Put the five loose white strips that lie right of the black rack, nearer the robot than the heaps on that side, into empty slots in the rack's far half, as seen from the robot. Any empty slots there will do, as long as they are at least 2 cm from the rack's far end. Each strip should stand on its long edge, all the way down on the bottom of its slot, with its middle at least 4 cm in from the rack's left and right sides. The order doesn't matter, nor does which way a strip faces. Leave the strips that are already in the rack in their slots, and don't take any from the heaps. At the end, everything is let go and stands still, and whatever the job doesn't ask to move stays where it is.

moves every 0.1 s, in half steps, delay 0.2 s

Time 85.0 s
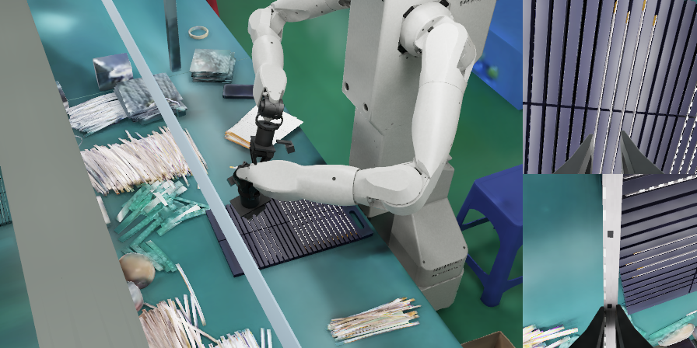C544 R493870641477592467515470406008e506815767 L491874596506596527584480550021e588802546

R463482480471518516500 L488452543525484493500
R464486482471518516500 L488454547525484493500
R468488484472520514500 L488456554525486493500
R470490485472522514500 L489460556525486493500
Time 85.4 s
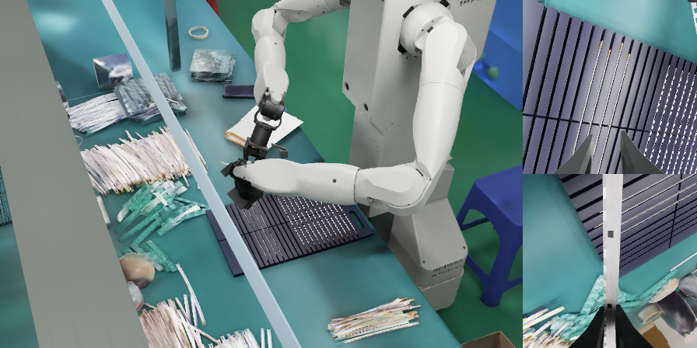C544 R485866636462579452507451413008e509817770 L489865603507590543576467557021e588802547

R476492485471520516500 L488470554522486494500
R482492486474518515500 L476460540521484496500
R495498491485512509500 L473458517514488502500
R498498495489508506500 L483480510508492501500
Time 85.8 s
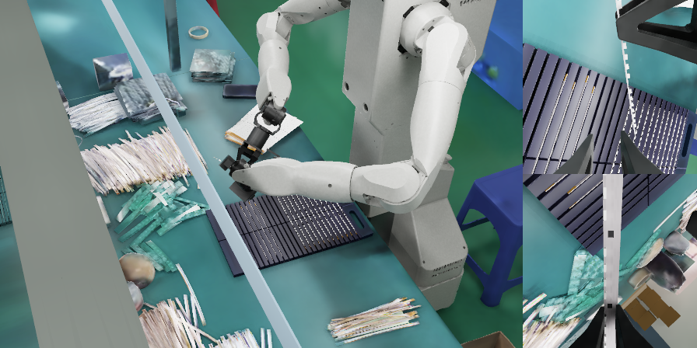C544 R478863632446562444502434425008e514821771 L490862615509580559566450556021e585800546

R497492492486508507500 L495500517510492498500e496494498
R495488491490508502500e518518493 L502512520507496499500
R498488488494506498500e511516489 L496506515
R506488487495504496500 L490498513
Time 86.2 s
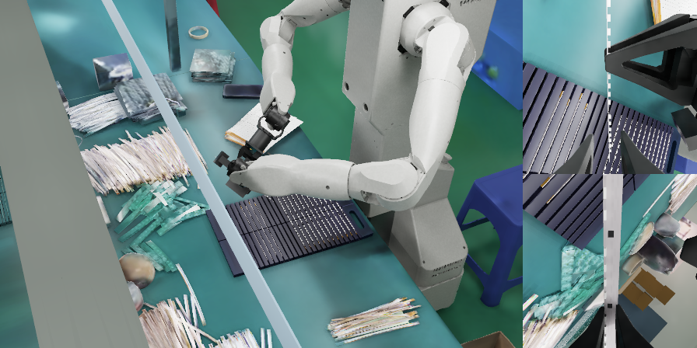C544 R476862631439554442501427432008e517824770 L488859618506576565561446558021e584797545

R505490489497502497500 L493500517e485480496
R502490494 L493498517e481470494
R501490494497502497500 L493494512
R499488493498504495500 L481482509501500507500
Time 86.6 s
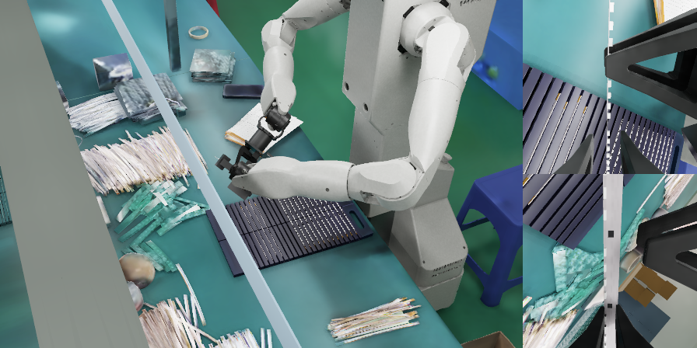C544 R476860629438553442498425434008e518826768 L489864620506575565560445558021e583797545

R501488494 L485486511
R503494497 L493492512e486480496
R503496499 L495492511e486478496
L491486505
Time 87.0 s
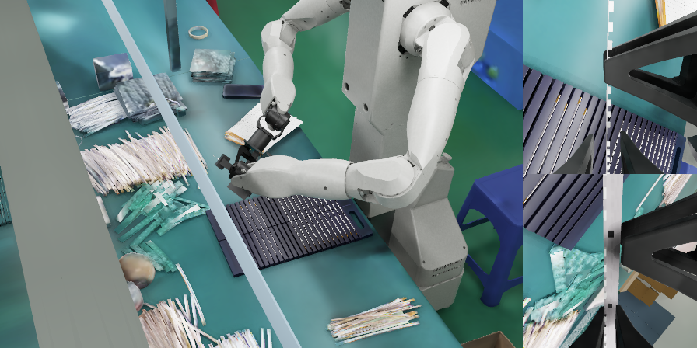C544 R476859628438554442495425435008e518827767 L488864620505576565561446558022e582794545

L481476503502502505500
L487482505
L495492507
L502500505
